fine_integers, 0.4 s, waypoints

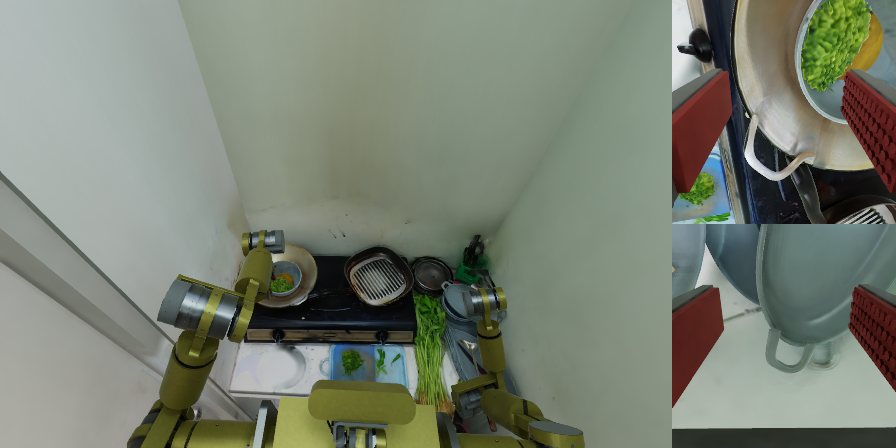R 487 -489 217, 30 -25 -92, 92 -17 34, 61. L 502 292 337, 19 1 -98, 98 -3 19, 55. Camera -69 28 1361, 65 4 -76, 5 -100 0
48722,-48905,21711,21370,17267,1038,6139,50186,29203,33710,21534,20957,2190,5466

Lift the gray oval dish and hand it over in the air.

48540,-48823,20473,21164,17099,1117,3243,49872,29223,33464,21523,20893,2216,5640
